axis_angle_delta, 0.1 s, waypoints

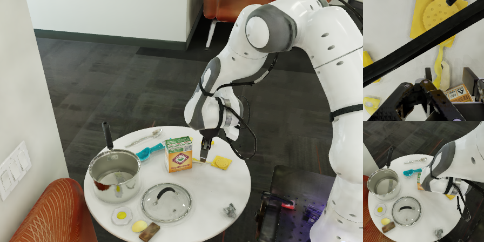R 459 -320 41, 11 1 -99, -13 99 0, 47. Camera 188 701 973, 27 -76 -59, -94 -33 0

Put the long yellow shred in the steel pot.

position: 0.7 -0.3 -2.0; rotation: 0.43 0.86 -0.28 0.9
